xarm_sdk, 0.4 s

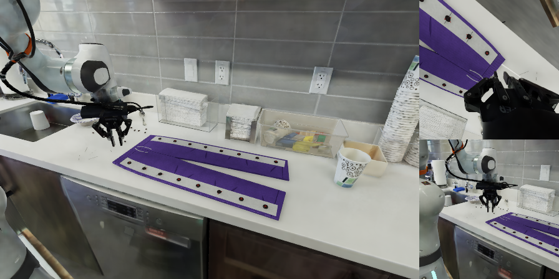R 431 210 71, 2 -1 -100, -71 70 -2, 24. Camera 28 -467 481, 74 47 -49, 55 -84 1
arm.set_servo_cartesian([431.2, 209.9, 71.0, -178.8, 0.2, -134.5])
arm.set_gripper_position(231)

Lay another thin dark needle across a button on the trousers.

arm.set_servo_cartesian([440.7, 274.1, 48.6, -179.8, -0.1, -119.1])
arm.set_gripper_position(227)
